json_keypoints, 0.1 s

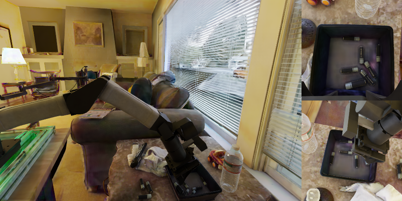R 587 -56 64, 48 5 -88, -1 -100 -6, 55. Camera 347 -487 500, 27 93 -26, 96 -27 3
{"arm": {"points": [529.2, -61.6, 169.4, 587.1, -18.5, 66.5, 586.6, -92.9, 62.1]}}

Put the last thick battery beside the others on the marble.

{"arm": {"points": [530.3, -68.4, 167.1, 585.9, -23.0, 63.9, 586.7, -97.4, 58.6]}}
